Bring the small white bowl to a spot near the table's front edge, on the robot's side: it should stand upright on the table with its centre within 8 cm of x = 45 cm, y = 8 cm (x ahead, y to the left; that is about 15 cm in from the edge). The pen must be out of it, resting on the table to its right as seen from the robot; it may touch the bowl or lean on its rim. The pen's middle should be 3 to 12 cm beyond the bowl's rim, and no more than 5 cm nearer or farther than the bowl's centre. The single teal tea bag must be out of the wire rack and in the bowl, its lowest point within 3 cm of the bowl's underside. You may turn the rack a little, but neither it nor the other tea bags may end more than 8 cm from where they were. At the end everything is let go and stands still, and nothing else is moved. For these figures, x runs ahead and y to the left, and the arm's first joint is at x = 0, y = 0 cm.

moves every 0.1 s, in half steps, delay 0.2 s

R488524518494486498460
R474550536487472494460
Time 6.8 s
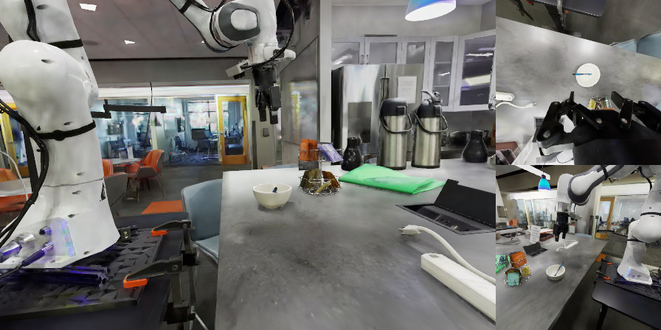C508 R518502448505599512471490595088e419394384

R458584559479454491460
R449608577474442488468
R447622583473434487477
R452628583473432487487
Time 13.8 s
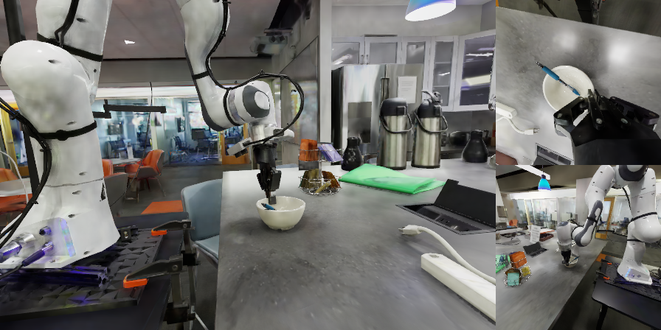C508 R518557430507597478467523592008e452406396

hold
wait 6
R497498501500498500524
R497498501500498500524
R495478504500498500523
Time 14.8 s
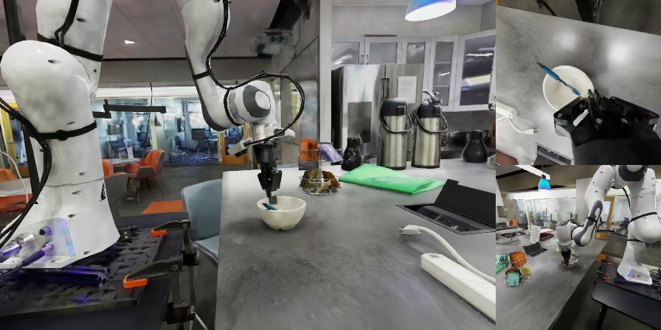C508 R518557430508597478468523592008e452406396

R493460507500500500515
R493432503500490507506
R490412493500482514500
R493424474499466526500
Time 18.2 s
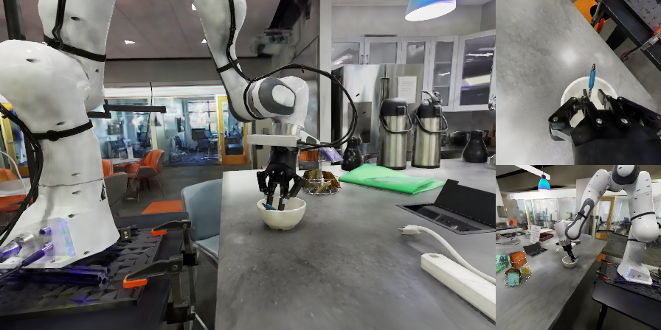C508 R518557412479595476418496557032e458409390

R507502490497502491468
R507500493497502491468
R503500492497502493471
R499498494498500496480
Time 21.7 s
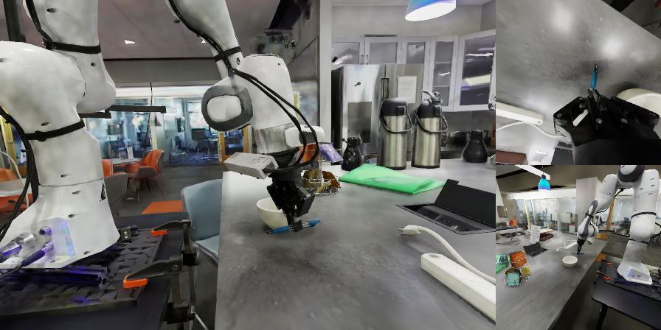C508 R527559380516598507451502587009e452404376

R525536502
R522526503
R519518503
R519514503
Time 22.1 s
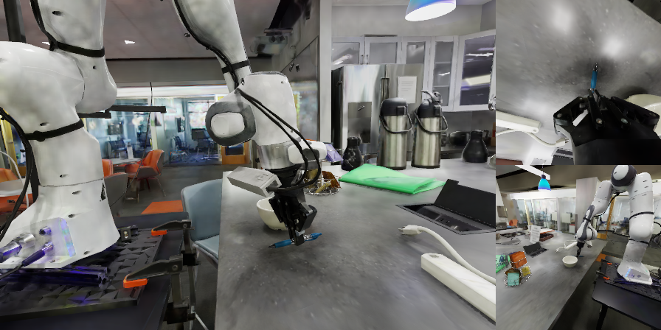C508 R528564380516598507451502587009e458407375

R517514504
R517514504
R515514503
R512512501
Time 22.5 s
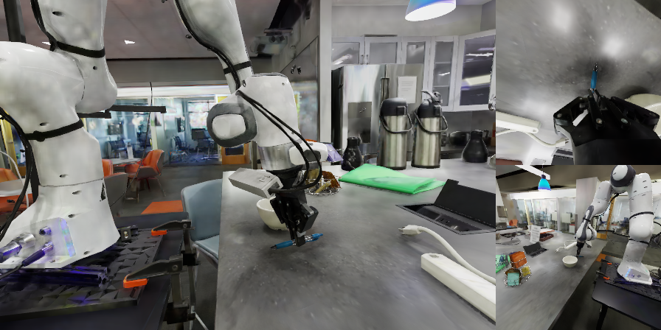C508 R529565380516598508451501587009e459408374

R507508500
hold
hold
R497496501
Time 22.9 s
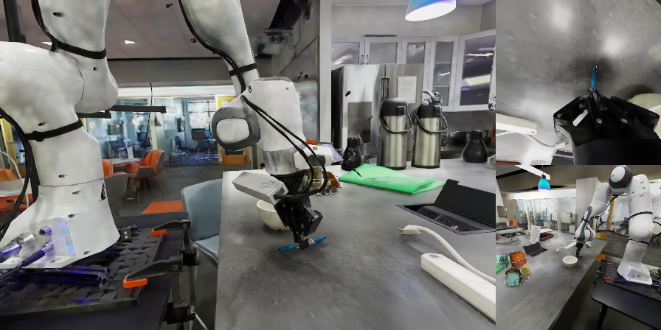C508 R530567380516598509450500587009e461410373

R497494501
R496496499
R496496499
R496496499
R496496499
R496496499
R496496499
R496494499500500500523
R496494499500500500523
R496470502501506503522
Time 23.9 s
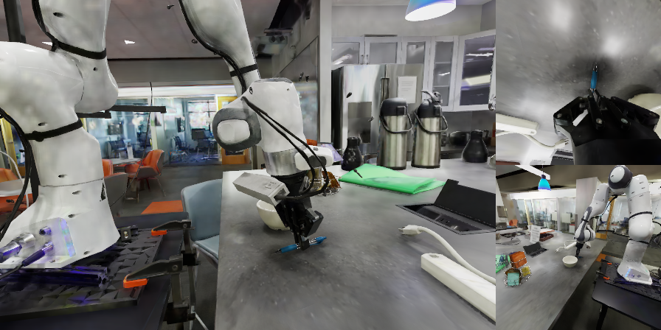C508 R530567381516598509450501587010e461410373

R496448507498510506513
R494404516496518514505
R493366529492524519500
R491342554492530519500
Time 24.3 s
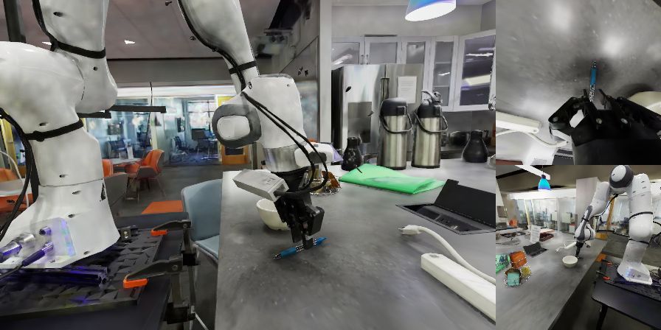C508 R530563380515599507453500588031e456407376

R488332569493536517500
R485352591493538510468
R485376605494538506468
R485416624494536498471
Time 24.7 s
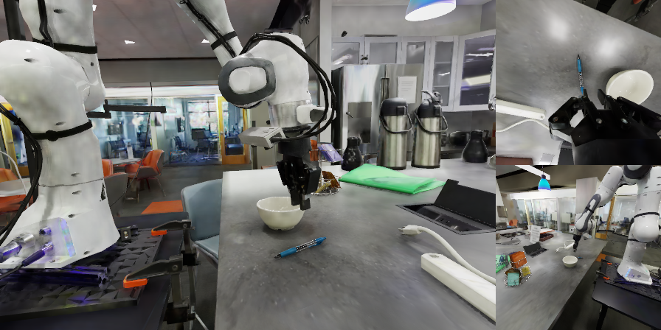C508 R530540391509600504466499594029e440399381

R487446638494534491480
R490472649494532487489
R492486653494530484500
R498492655496528481500
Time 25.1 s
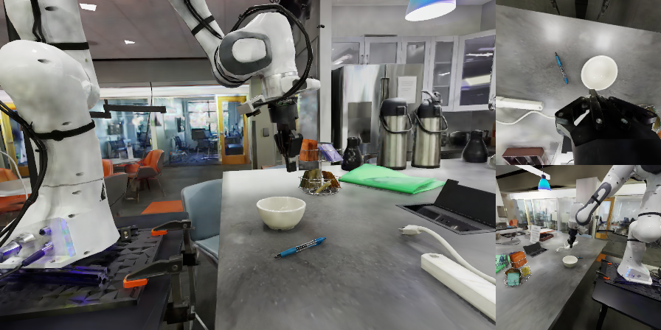C508 R528528412513599502481501598000e429396382

R504492656497528479500
R510496658498528477500
R515500661498528477500
R519504666498528477500
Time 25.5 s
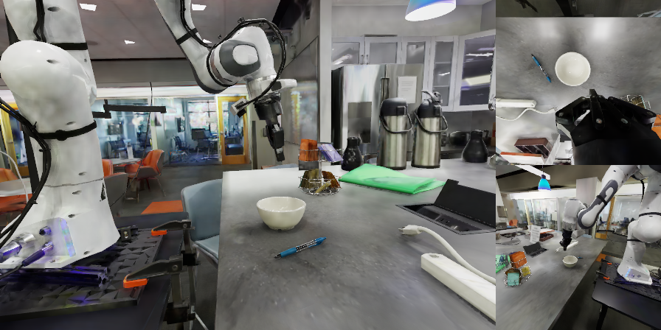C508 R525525436523597499493503600000e429396386

R522506669498530477500
R530508669498530474500
R537506669496528473500
R548506669495528468500
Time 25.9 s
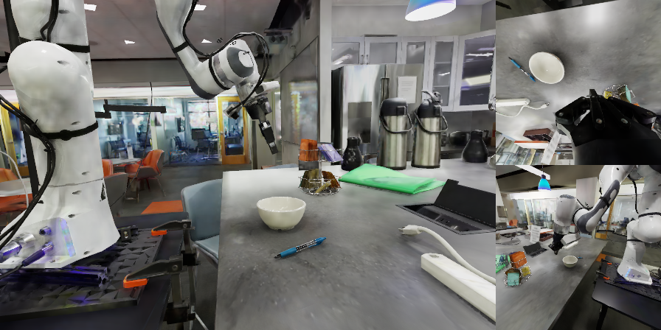C508 R523523461535594497505502600000e433398393

R558506669493526464500
R576508668492524458500
R590510668492522454500
R609510661491520448500
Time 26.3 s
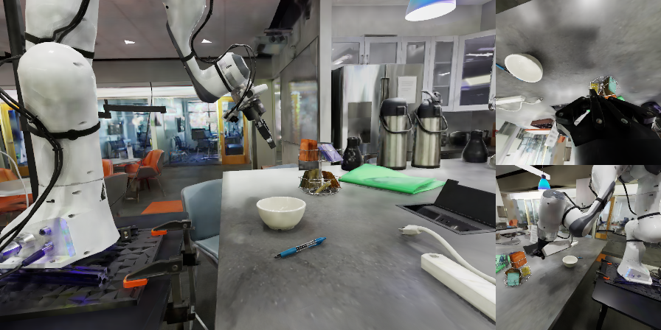C508 R526520485548587492515501599000e440404405

R625512655490518443500
R625514629489514445500
R620514609490512450500
R592516571493508464500
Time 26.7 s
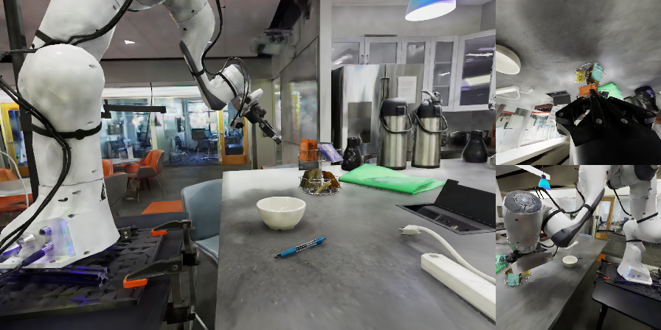C508 R536519506566574485521501598000e446414419

R568512543495506475500
R549506520497506483500
R537500510497504486500
R530500506497504486500
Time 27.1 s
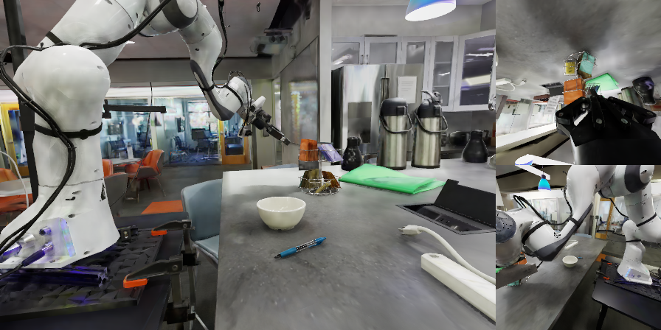C508 R544521514573566482523501597000e449424429

R524502504496504488500
R519508503497504491500
R511510505499502494500
R507506504
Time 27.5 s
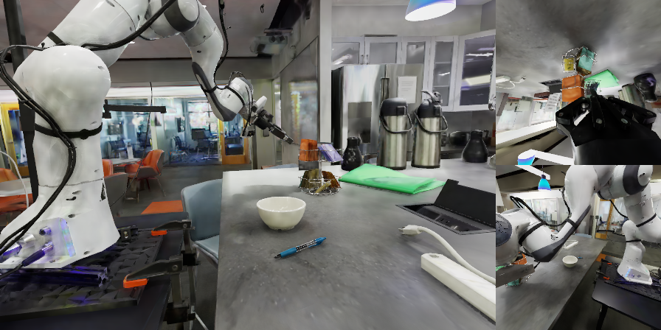C508 R547520514575563481524501597000e450426431

R504500501
R501496498
R499494497
R498496496
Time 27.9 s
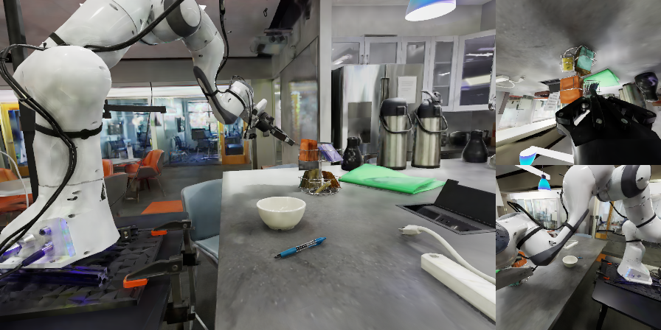C508 R548521515576562480525500597000e450428432

R496498495
R496498495
R496500495
R496500495
R496500495
R496500495
R510510492
R527522489500496500500
R539534488
R550542490502492501500
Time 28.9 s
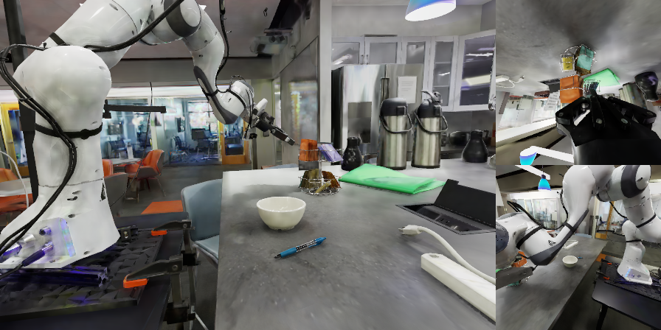C508 R549521514576561480525501597000e450428432

R542544492502490501500
R532540492502488501500
R514528490502488501500
R499518487502488501500
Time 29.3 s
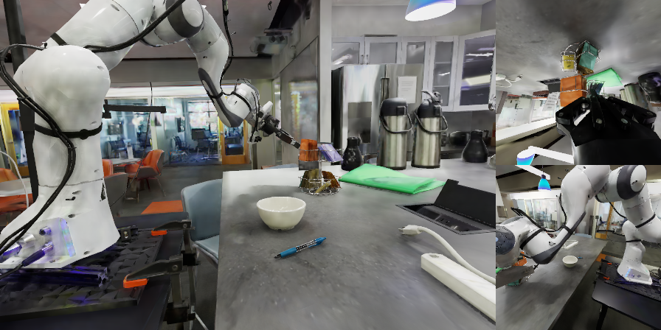C508 R555525511577561481522501597000e452429431

R492512480503486502500
R484504473503486502500
R486498467503486502500
R487496462503488502500
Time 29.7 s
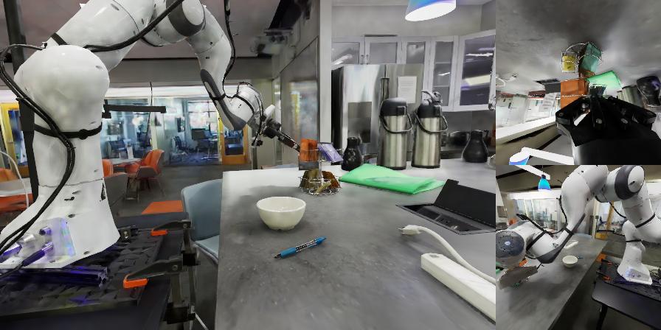C508 R555528509578561485517502599000e453428430

R487496465503490502500
R489496469503490502500
R491498474504490501500
R491498477506492502500
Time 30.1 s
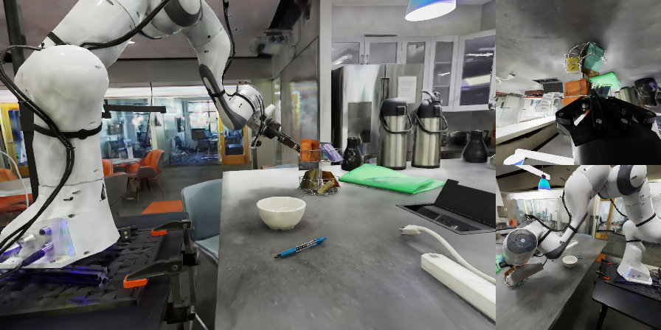C508 R554528504578561489513502599000e452424427

R482502498506500502500
R473504518506508502500
R461520548506522499500
R452536569507536497500
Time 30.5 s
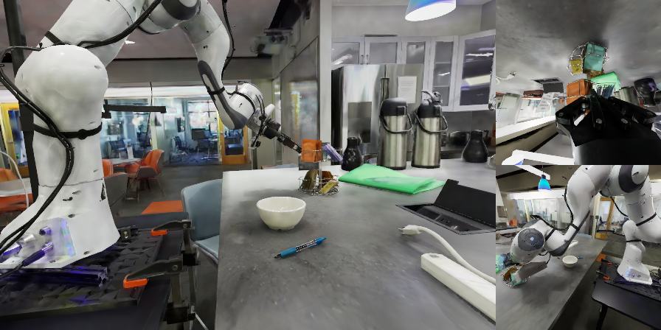C508 R553528502579561490511501599000e451422426

R477574567505546496540
R510610557506550494540
R542618538505546496540
R564612523507540497540
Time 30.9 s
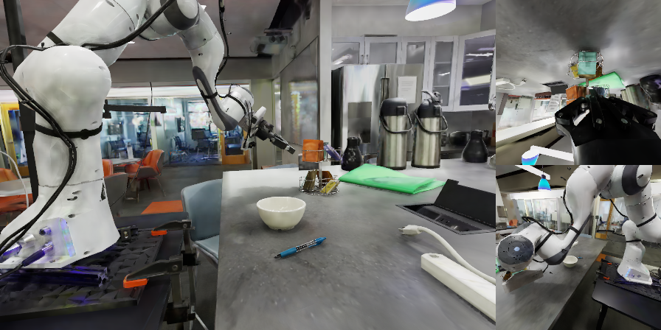C508 R546532507577559477529499596011e451429432

R557578519506526499540
R541546518506516499540
R522524517504510501539
R512512515504508501530
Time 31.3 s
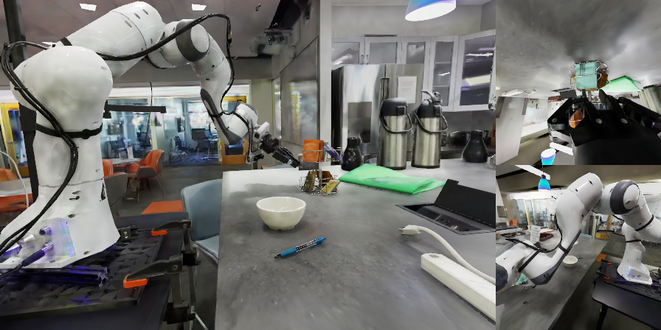C508 R553544508574558467543497590045e454443440

R504510512503506502522
R502512511503504502514
R502512508501504503505
R501510506
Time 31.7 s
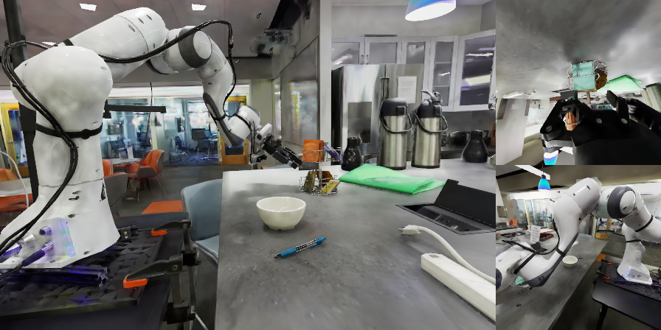C508 R554544510574558466545496589076e455446441

R499506504
R499502504
hold
R498496499
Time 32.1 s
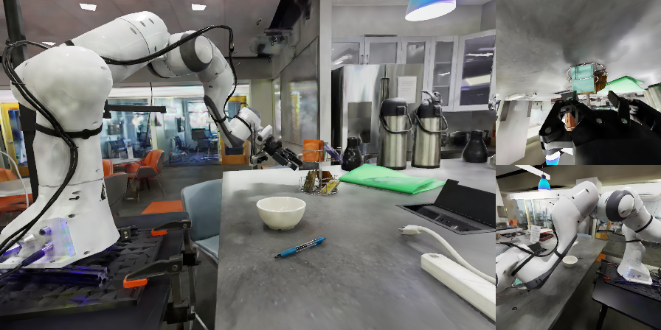C508 R555546510573559465546495589076e455449442

R499496497
R498498496
R498498496
R498498496
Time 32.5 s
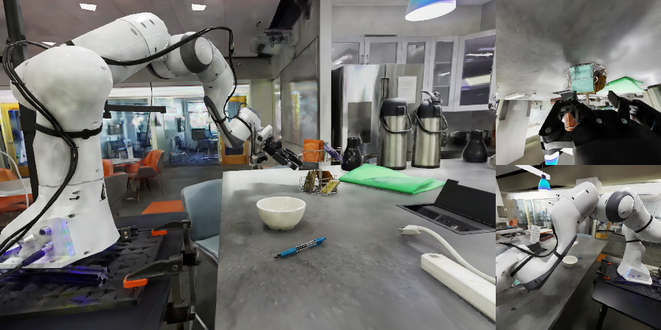C508 R555546511573559465546496589076e455449442

R498498496
hold
R498498496
R501504491500490500500
R504510483500480500500
R518520476500474500500
R531526468500472500500
R537526469503480499500
R535524476503486499500
